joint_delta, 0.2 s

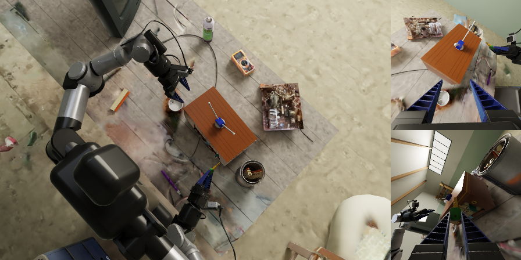R joints -5 -87 70 -138 91 66 103, 323 -227 172, 97 26 1, 13 -46 -88, 27. L joints -73 56 -35 -73 110 79 117, 481 80 250, 10 -74 -66, -88 -38 29, 70. Camera 210 -256 1451, 15 16 -97, 70 -71 -1

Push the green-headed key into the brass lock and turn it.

R511589519571529518623473 L500500500500500500500499
